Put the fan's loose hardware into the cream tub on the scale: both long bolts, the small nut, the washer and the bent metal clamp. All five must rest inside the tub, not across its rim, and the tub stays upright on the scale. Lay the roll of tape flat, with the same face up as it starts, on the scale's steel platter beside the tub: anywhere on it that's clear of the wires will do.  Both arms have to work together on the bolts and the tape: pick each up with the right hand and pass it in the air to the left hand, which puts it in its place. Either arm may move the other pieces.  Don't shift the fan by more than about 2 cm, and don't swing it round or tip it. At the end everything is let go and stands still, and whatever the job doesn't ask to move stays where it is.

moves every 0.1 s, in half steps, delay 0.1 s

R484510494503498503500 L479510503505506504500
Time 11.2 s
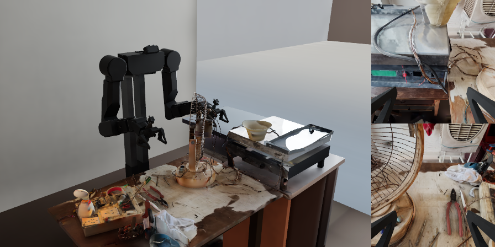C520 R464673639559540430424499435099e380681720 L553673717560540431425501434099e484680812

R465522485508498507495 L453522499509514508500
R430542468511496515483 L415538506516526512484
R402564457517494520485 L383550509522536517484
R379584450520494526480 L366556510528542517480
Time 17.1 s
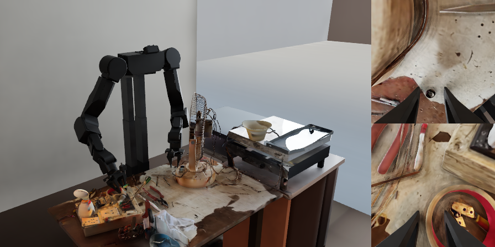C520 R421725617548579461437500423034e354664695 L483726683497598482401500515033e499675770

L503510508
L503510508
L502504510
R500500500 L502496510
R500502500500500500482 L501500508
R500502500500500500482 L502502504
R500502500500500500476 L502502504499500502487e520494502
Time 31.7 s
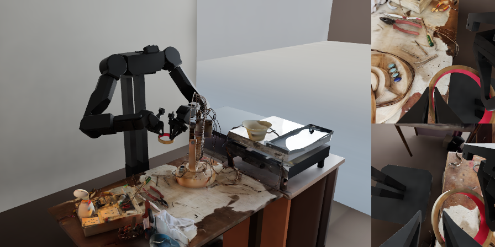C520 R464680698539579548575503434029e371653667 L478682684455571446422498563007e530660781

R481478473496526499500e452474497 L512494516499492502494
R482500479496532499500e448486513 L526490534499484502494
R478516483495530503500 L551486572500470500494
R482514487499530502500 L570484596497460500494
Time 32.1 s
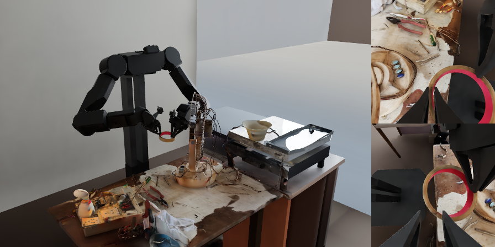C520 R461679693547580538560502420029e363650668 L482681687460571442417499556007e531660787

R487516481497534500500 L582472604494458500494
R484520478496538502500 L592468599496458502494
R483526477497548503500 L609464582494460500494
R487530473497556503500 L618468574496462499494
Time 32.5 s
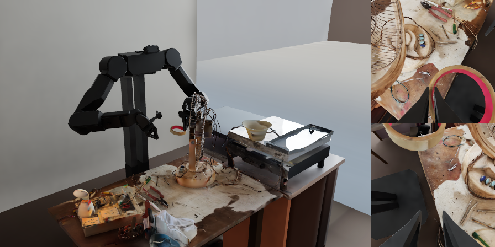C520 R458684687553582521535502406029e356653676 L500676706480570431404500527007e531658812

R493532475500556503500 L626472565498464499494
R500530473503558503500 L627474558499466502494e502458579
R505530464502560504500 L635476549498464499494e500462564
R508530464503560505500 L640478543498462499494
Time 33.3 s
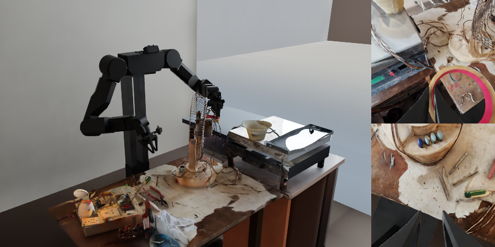C520 R457698671541588476448501415029e364672702 L550665724515567427402500479007e536643836

R519532451510560506500 L666482526502460501494
R519528445510562506500 L663486529503460503494
R518528446510562506500 L663490529503460503494e522496469
R518530452512560505500e595516504 L663492529503462503494e523496462
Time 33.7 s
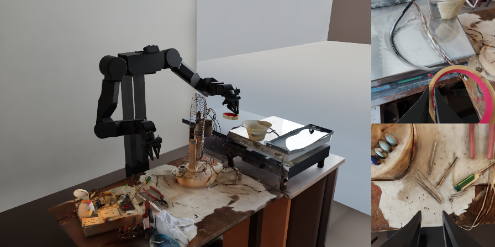C520 R458705662522592468415502448029e380679709 L579661728532567434410500457007e540640833

R517530454512556505500e591508497 L665496525503462503494
R514530454510552506500 L659504525505462507494
R514544459512544505500 L656510525505462510494
R513560464509536505500 L650518523505464510494
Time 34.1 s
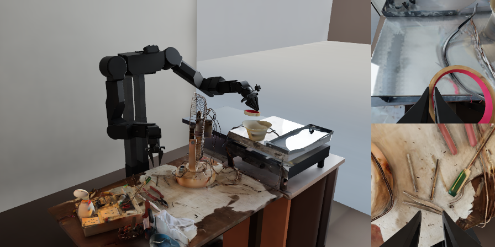C520 R461711653506595470401502489029e398681710 L614657732548569446425501434007e547636822

R504560477506520505500 L632532520505470510494
R504554495506506502500 L616544519505474510494
R501530498 L579568513505482510494
R500512500 L548580503503488508494
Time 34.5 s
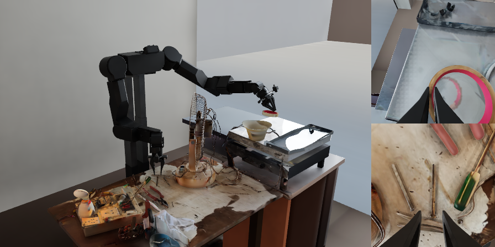C520 R461720650501596472400501498029e404680710 L634659733554570454435501424006e552632811

Re498496485 L520574504505494507494
R504500498e496496483 L508556507503496508494
R501496493 L506524508
R501496493 L506510508
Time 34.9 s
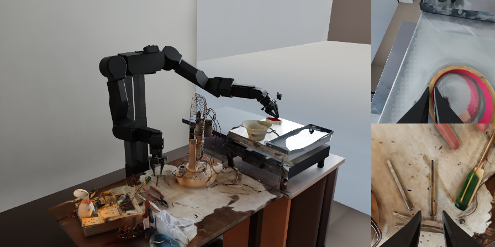C520 R461722650502596473400501499029e404680710 L638670733553572456437500423006e553632805

R502496494 L503506503
R501498496 L503506503
L503506503
L502506501
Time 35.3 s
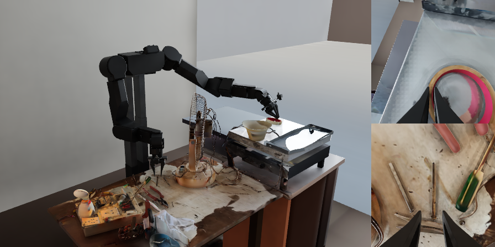C520 R462721650501596473400501499029e404680709 L638671733553573457437500422006e553632805

L502504501
hold
hold
hold
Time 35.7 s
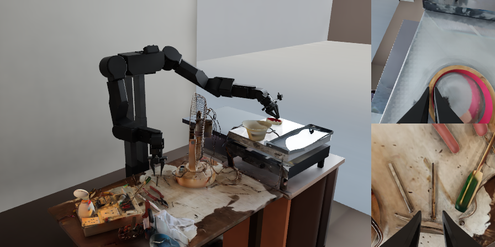C520 R462721650501596473400501499029e404680709 L639671733553573457438500422006e553632805

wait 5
R498500496 L499502502500500500521
R497500492 L499502502500500500521
R495504493 L499502502500500500516
R497510497
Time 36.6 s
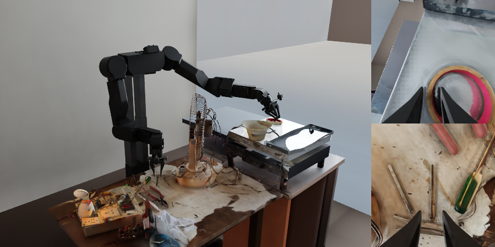C520 R461721649501596472400501499029e403680708 L639671733553573457438500422025e553632805

R499516502 L497486500
R497520503e498498493 L495470503
R499520504e497498492 L492446503
R496516499 L490428502497502495500
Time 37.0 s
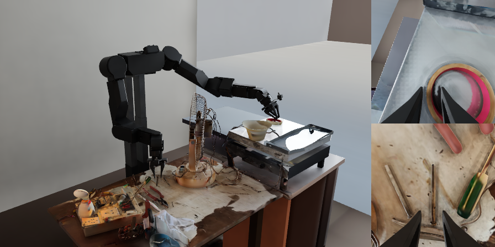C520 R461725648501596472400501499029e403680707 L637669733552575459438500422026e554632805

R499514502 L495434506497502495500
R503514503 L495450503495504496500
R502510504 L494472500
R499510507 L497480500
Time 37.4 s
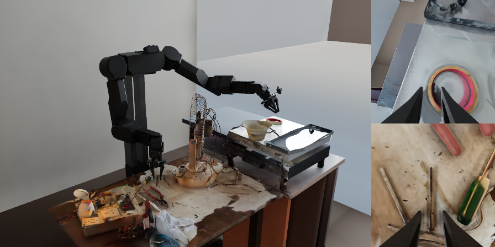C520 R461726648501596471400501499030e403680707 L637661734553574458437500422026e554630808

R498510509 L497488500
R499510507 L497490500
R498510509 L497490500
R499510507 L497490500
R499510507 L499492502
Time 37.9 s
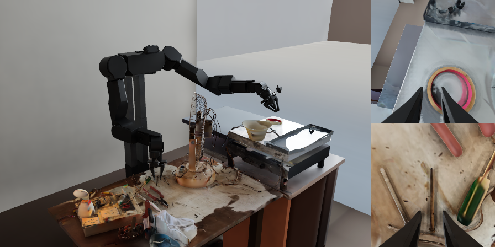C520 R461726648501596471400501499030e403680707 L636660734553573457437500422026e554630808

R499510507 L500496503
R499510507
R498510509
R498510509
R499510507
R499506504503502503496
R500502500
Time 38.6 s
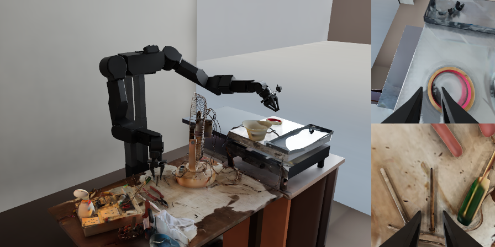C520 R461726647501596471400501499029e403680707 L636659734553573456437500422026e554630809

R500502500502500501485
R500502500500500500488
R500504503500500500487
R499504504502500501493e494498492
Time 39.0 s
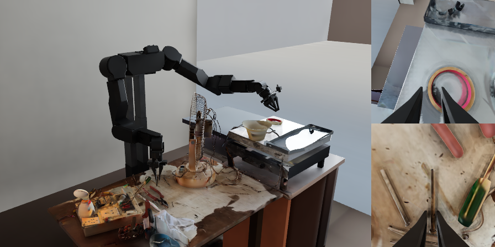C520 R462726647501596472400501499011e403679706 L636659735553573456437500422026e554630809

R499504504502500501493e492498491
R497504503
R497502503
R497504503
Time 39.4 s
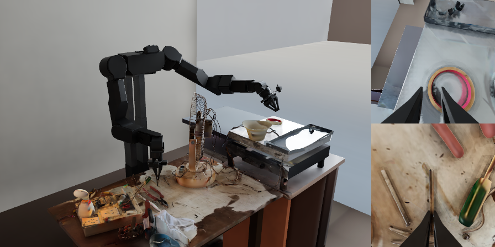C520 R462726647501596472400501499004e403679704 L636659735553573456437500422026e553631810

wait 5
R499478502 L477502496498506499500
R499456502 L454504492498512499500
R506426502491484495497 L411508483497526495500
R513406506484470488497 L384504475494536492500
R511420518481458486497 L361504474494542489500
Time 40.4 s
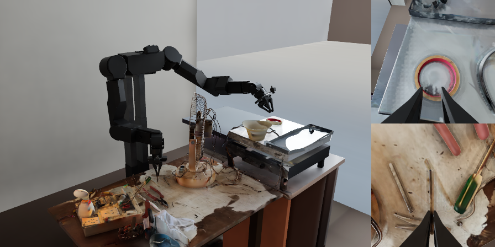C520 R462716649504596472401501489004e398679703 L621662733547571447426499433026e549635818

R509444529479448484497 L355498468489544491500
R510458538482446484497 L350498467491546492500
R507460538482446484497 L353498470491544492500
R511456536480442483497 L352500471490544494500e466522536
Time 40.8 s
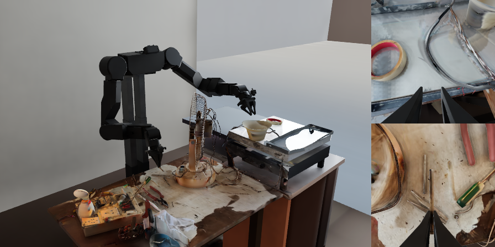C520 R464710654522592467410506456004e385678702 L596663728533566432411499455026e543639829

R510456540480440483497 L351504473490544496500e466524529
R507460541480440483497 L355504471487542497505
R509460545483440483497 L349506469489542498505
R509460545486440482497 L347510472490542499500
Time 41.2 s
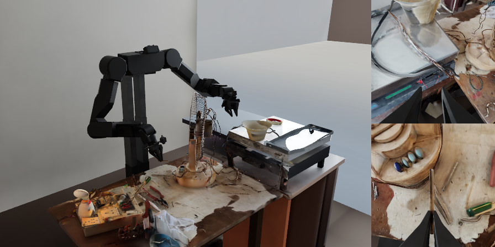C520 R467705662547584472439507421004e370672697 L568664724513560421401500484028e537642835

R509460545489438479497 L342512471489546501500
R509462545490438481497 L342516471490544502500
R506464542492440482497 L347516472490542502500
R515460540496440478497 L344514472489544504500
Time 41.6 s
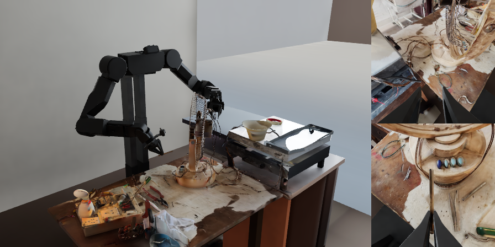C520 R468699673566575495483508402004e360663687 L538665719488554416401501514030e534646835

R516460533496442478497 L347514472490544505500
R512470529497442482497 L348514470490544505500
R511472533502442483497 L350512467489544504500
R515472529503444481497 L361508461489538504500e474556429
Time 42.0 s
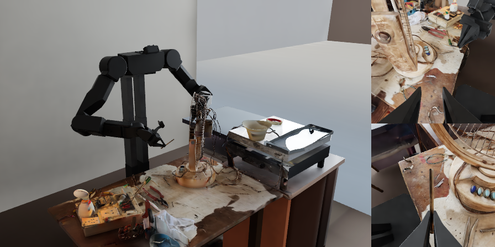C520 R471692683573562528530507405004e360655676 L508670715461548422410499544030e530654828

R516472530503442481497 L374508456490534505500e471556424
R515476529502448483497 L400514450493522505500
R519476527502452483497 L434526442497510500500
R519484527503464487497 L461532447
